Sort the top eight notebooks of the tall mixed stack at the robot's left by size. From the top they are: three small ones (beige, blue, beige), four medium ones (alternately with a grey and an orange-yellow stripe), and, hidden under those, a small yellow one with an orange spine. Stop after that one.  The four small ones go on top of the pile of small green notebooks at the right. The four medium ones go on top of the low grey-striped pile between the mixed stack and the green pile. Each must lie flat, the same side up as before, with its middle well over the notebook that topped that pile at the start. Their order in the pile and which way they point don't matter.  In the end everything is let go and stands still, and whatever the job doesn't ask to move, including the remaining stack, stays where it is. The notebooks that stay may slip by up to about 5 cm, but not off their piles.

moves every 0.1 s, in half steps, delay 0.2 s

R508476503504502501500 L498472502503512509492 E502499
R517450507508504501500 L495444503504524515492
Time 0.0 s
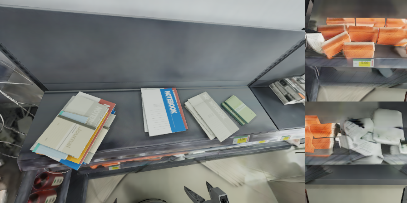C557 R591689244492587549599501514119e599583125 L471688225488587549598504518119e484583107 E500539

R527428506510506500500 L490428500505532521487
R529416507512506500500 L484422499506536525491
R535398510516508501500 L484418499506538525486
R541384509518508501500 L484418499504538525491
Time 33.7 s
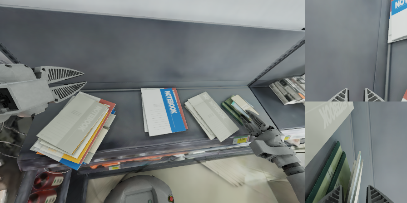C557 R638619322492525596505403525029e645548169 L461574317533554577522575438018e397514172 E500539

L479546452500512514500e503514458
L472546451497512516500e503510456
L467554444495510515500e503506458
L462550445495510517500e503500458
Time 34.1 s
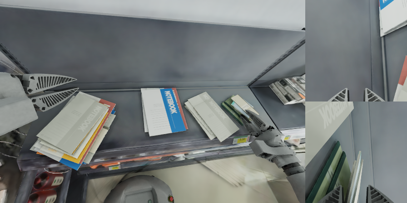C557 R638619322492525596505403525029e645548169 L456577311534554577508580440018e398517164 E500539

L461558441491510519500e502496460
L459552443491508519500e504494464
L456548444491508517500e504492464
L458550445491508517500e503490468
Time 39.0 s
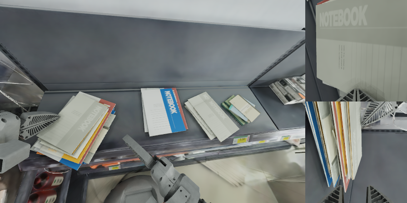C557 R493602278427518566485402510029e625570171 L433609300522571567474571434000e400528159 E500539

R417504501502490500500 L506520501
R439504498502494500500 L506516499
R454500499502496500500 L507510497
R474500500 L507510495
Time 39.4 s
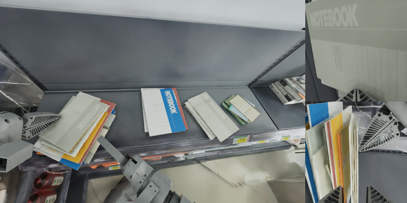C557 R475605277422517560484402507029e613578176 L433611300522570568475571435000e400531159 E500539

R488498500 L507510495e504516499
R496502499 L507510495e504516501
R496502497 L507510497
R496502497 L507508497
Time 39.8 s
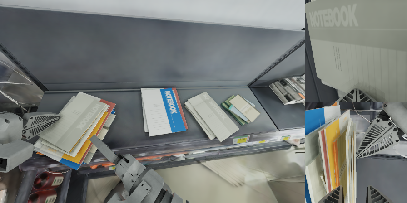C557 R471604277421516559484401506029e609580178 L433611300522570568475571435000e400532159 E500539

R496500497 L505508495
L505508495
L505508495
L505508495
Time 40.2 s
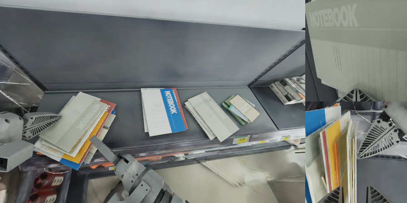C557 R471605277421516559484401506029e609580178 L433611300522570568475571435000e401532159 E500539

L505508495
L505510497
L505508497
L505508495
R486504510 L505508495
R472508520 L505508495
R465506527 L505508497
R465504529 L505508497
R472500524 L505508497
R477498518 L505508495
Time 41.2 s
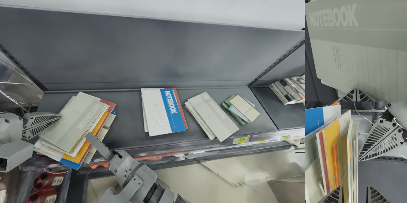C557 R466606280421517559484401507029e605582180 L433611300522570568475571435000e401532159 E500539

R481500515 L505508495
R484500514 L505508497
R484500514 L507508497
R484498512 L507508497
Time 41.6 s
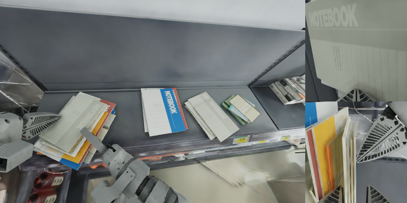C557 R461606284421516559484401506029e599583184 L433611300522570568475571435000e401532159 E500539

R491498507 L505508495
R495498503 L505508495
R498500502500500500471 L505494495
R500500500500500500471 L505480497
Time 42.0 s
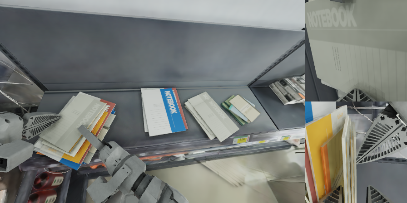C557 R459606286421516559484401506029e596584185 L433611300522570568475571435000e401532159 E500539

R502486498500500500487 L506462491
R504474499500500500488 L503452482
R524466492502502502488 L502472464e506504462
R543466487501504504490 L500492449e510514451
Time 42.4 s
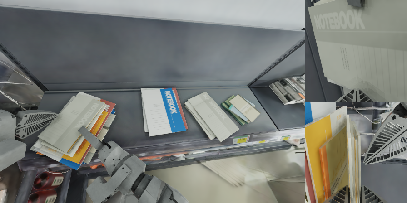C557 R458605285421517559484402507013e597584185 L433605299522570568475571435000e400531157 E500539

R569476475503508507490 L503502442
R589482466503512509490 L503504442
R598488457503514509490 L504506450
R601488454503514509490 L503506460
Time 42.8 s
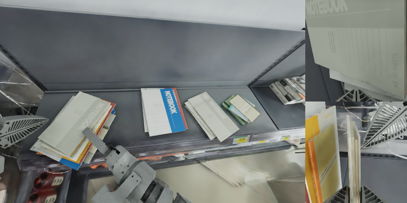C557 R465599282421514560487401506013e603582181 L432600292522570568475571435000e402531149 E500539

R592490458501512508490 L504504476
R581492461501510508490 L504504490
R561494472499508506490
R548498479499506504490
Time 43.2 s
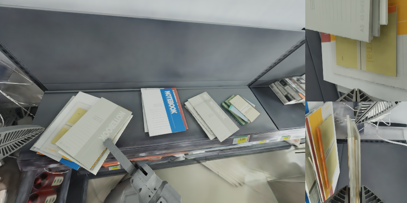C557 R485596273427507568494400504013e617575167 L432600285523571567475571434000e403532142 E500539

R528494492
R514498500
R508496503
R507494505
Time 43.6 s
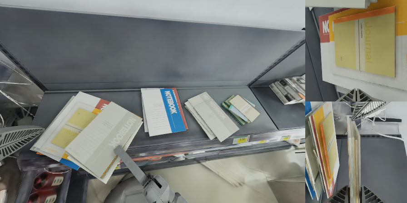C557 R491595269428505569497400504013e622571162 L432600284523571567475571434000e404532142 E500539

R507494505
R507494505
R504496503
hold
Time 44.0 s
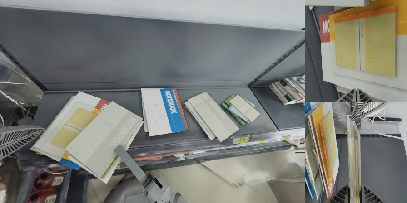C557 R492595269428505570497400504013e622570162 L432600285523571567475571434000e404533142 E500539

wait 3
R521498507500504500490
R542496513500508500490
R568498517500510500490
R582498519500514500490
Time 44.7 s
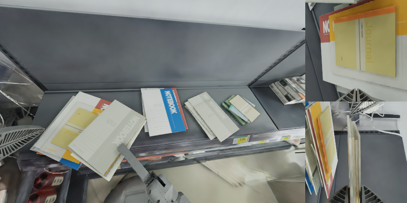C557 R494594270429505571497400504013e623570161 L432600285523571567475571434000e404533142 E500539

R602498523500518498490 L505508509
R615498525498520500490 L507516517
R621498526498520500490 L502514527
R622500524500520498490 L499514528
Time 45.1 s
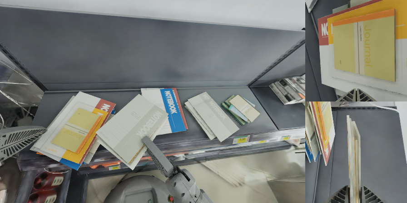C557 R514592277439503579499400503013e630563159 L434602285523571566474570434000e403533143 E500539

R621502526498520498490 L499512528
R621504526496518497490 L499512528
R620506524496516497490 L499512530
R620512522494516497490 L497512530
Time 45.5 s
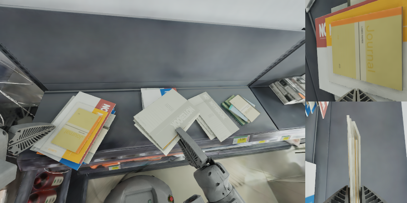C557 R540590285452503588499400503013e639553157 L436606289524571566474570434000e402533148 E500539

R620522522492516497490 L495510528
R620528522490514496490 L496510526
R618530521488512496490 L495508519
R616532519487512496490 L492504513
